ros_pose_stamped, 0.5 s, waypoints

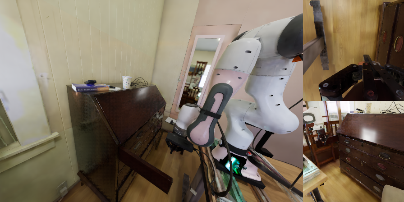R 319 108 -32, 6 0 -100, 100 -2 6, 0. Camera 348 584 438, 32 -89 -32, -91 -39 16
pose: {position: {x: 0.3192, y: 0.1082, z: -0.0324}, orientation: {x: 0.715, y: 0.698, z: 0.021, w: 0.021}}
gripper: {position: 0.0000}

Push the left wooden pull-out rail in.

pose: {position: {x: 0.2376, y: 0.2293, z: -0.0399}, orientation: {x: 0.723, y: 0.689, z: 0.036, w: 0.038}}
gripper: {position: 0.0003}
